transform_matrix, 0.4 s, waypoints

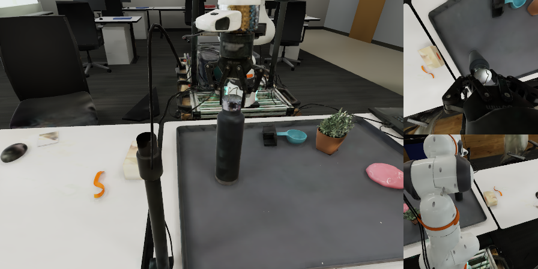R 573 -174 259, 1 0 -100, 39 92 0, 51. Camera 1132 -304 507, -85 8 -52, 9 100 0
matrix: -0.923 0.386 0.006 0.573 0.386 0.923 -0.001 -0.174 -0.006 0.001 -1.000 0.259; gripper: 0.051

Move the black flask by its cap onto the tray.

matrix: -0.895 -0.446 0.001 0.566 -0.446 0.895 0.003 -0.172 -0.002 0.002 -1.000 0.245; gripper: 0.012
